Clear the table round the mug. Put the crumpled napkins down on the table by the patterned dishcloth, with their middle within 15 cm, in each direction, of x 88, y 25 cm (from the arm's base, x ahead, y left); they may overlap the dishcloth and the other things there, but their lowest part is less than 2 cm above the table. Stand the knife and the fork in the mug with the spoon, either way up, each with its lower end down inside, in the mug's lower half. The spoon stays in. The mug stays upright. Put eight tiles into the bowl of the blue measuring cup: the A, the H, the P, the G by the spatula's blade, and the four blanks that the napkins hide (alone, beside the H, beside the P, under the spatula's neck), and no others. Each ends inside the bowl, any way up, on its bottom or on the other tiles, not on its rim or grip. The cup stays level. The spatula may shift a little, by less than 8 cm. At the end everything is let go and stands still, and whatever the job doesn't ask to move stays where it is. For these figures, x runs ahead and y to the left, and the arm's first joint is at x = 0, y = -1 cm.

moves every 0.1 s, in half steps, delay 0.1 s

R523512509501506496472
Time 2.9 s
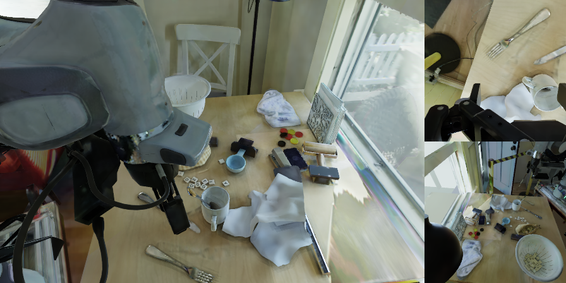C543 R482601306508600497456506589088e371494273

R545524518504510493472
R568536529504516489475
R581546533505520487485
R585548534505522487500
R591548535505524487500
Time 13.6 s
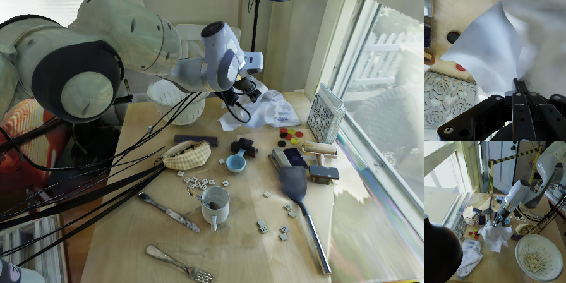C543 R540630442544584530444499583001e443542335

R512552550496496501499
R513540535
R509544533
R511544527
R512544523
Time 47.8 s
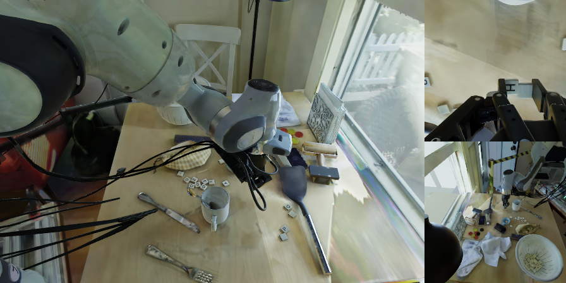C543 R530655364502600500451501587035e446523310

R488508587499500506490
R493508570499500506490
R493508574499500506490
R492508578499502506490
R490508586499502506490
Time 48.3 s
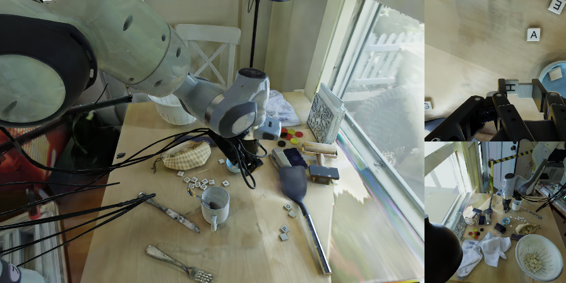C543 R526655378502600501451500587035e445526316

R491508574499500506490
R492516566498500508490
R497522554496500507490
R500526547497502505490
R501526543497502505490
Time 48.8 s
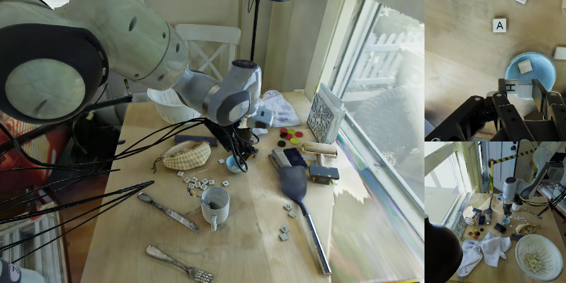C543 R523656390502600501451500587035e445530321

R502520531497500505490
R504522519497500505490
R508522512
R507526508
R507526508
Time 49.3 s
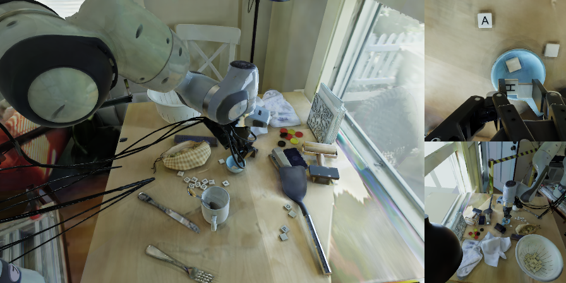C543 R522659395501600501451500587035e446533324

R505528507
R506528509
R506522509
R509516508
R509512508
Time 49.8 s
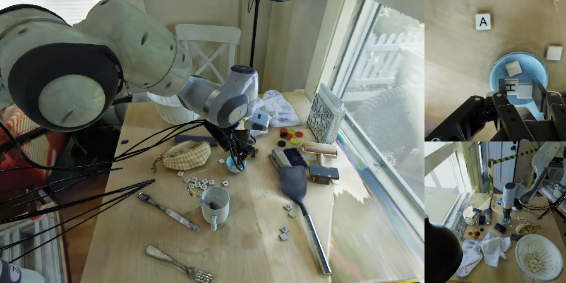C543 R522663395501600500451500587035e447536325

R509508506
R505506503
R504504503
hold
hold
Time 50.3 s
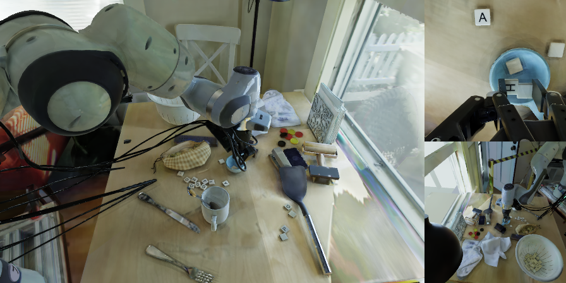C543 R523664396500600500452500588035e448538326

hold
R496498499
R496498499
hold
hold
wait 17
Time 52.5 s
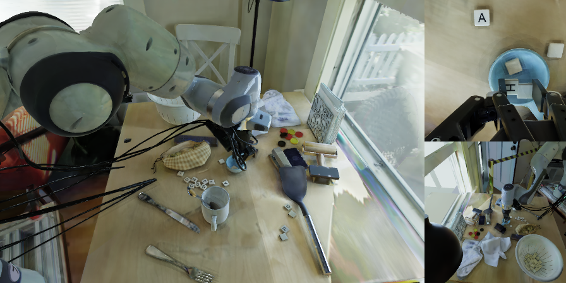C543 R523664396499600499452500588035e448538326

hold
hold
hold
R502502500502500500514
R502502502502500500510
R502502502502500500510
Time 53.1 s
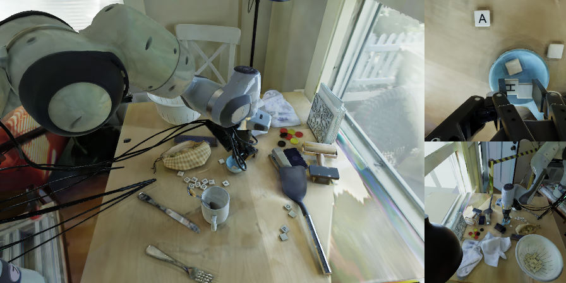C543 R523664395499600499451500587038e448538326

R502502502500500500505
hold
hold
hold
hold
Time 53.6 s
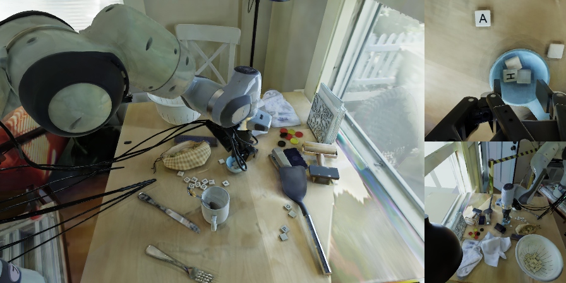C543 R523664395499600500451500587045e448538325

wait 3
R510478490500504500527
R521454478500506500527
R540454455500508500525
R553462433500510500515
R558478418500510502505
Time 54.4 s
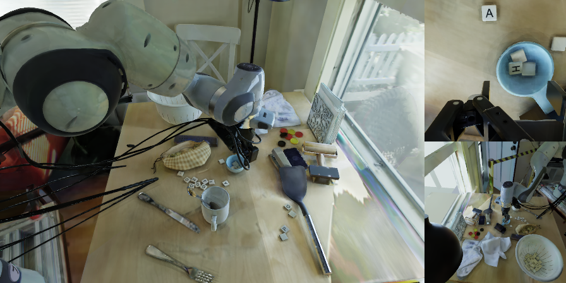C543 R526660393500600500453500588071e448537324

R541490433499506504500
R538496435499506504500
R540496437499506504500
R547496432499508504500
R538496447501506504500
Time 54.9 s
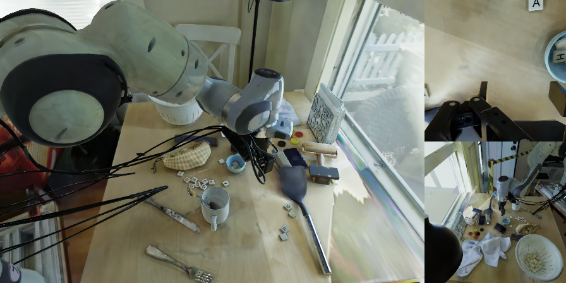C543 R536659380501600500457501590073e451536319

R543496444501506504500
R547498440501506504500
R553502433501506504500
R543504450501506504500
R546510446501506504500
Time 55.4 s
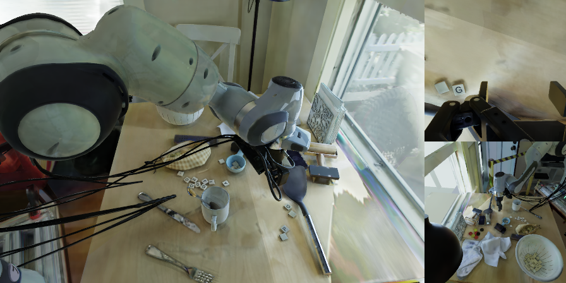C543 R545658368501600500460501592073e453536314

R548514445501506504500
R554516436501508504500
R546514448501506504500
R550522449502506502500
R551530453502506502500
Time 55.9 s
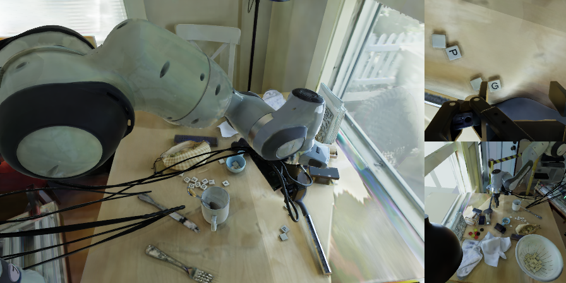C543 R552659357500600500463501593073e456538310

R550532455502506502500
R543542472
R533546487
R524542501
R517540508
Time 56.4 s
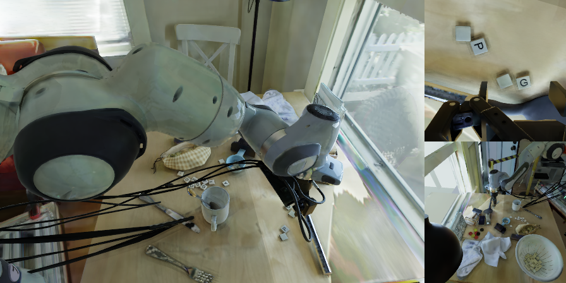C543 R559664349501600500466501594073e460544308

R513534507
R511530506
R509526506
R509522506
R509520506
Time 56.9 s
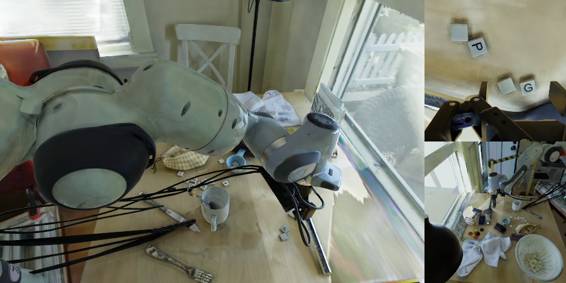C543 R560670349500600500466500594073e462549308

R509520506
R509518506
R509518506
R509514506
R509512506
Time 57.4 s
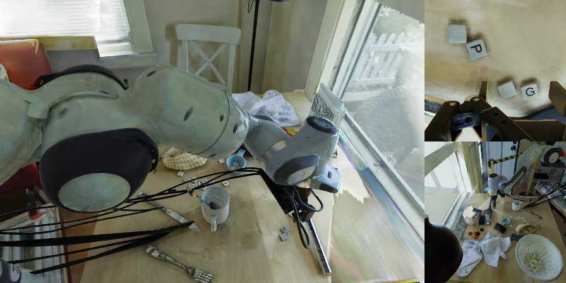C543 R560672349499600500466500594073e462551308

R509508506
R509506506
R509506506
R509506506
R505506503
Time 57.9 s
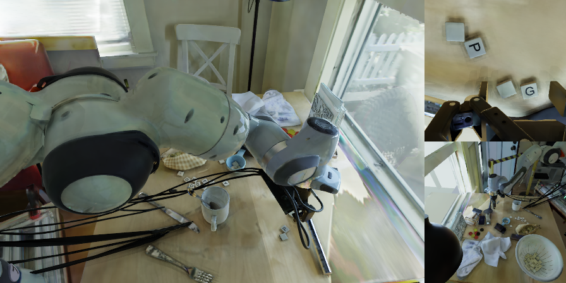C543 R560673349500600500466499594073e462552309

R504504501
hold
hold
R498498498
R496498497
